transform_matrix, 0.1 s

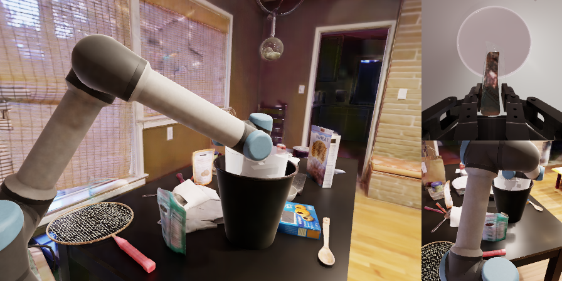R 683 -133 137, 8 16 -98, -91 42 0, 25. Camera 8 -598 523, 70 68 -22, 71 -71 3
matrix: -0.416 -0.906 0.076 0.683 -0.893 0.423 0.156 -0.133 -0.174 -0.003 -0.985 0.137; gripper: 0.025

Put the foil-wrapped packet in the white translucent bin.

matrix: -0.418 -0.905 0.074 0.682 -0.892 0.425 0.156 -0.132 -0.173 0.000 -0.985 0.136; gripper: 0.000
